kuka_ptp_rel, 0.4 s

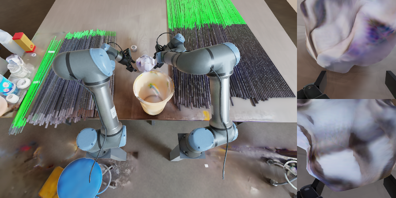R joints -73 -132 -87 -45 130 -81, 665 -59 863, -11 63 -76, 98 17 0, 88. L joints -82 -122 -104 -42 50 86, 639 91 864, 12 -63 -77, -98 -18 0, 87. Camera -155 -43 1789, 46 2 -89, 1 -100 -2

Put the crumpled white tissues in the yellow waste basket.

R: PTP_REL {A1 0.39, A2 0.04, A3 -0.14, A4 0.40, A5 -0.04, A6 0.50}
L: PTP_REL {A1 -0.40, A2 -0.13, A3 0.17, A4 0.30, A5 0.02, A6 -0.52}
L: GRIP(87.3)
